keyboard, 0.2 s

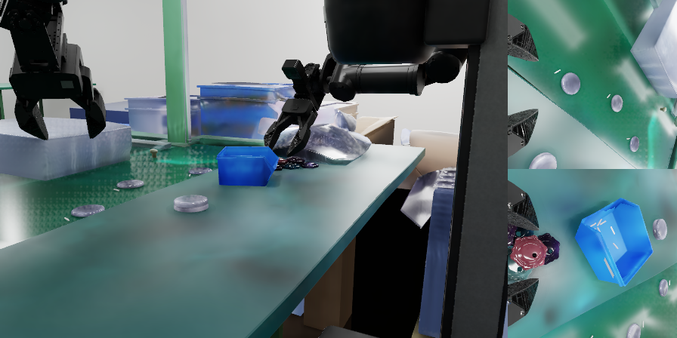R 63 220 1175, -44 71 -56, -79 0 62, 60. L -286 106 709, -15 71 69, 98 0 21, 60. Camera 257, 0 22 98, 100 0 0

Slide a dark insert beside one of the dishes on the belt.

R> a1 f4 x1
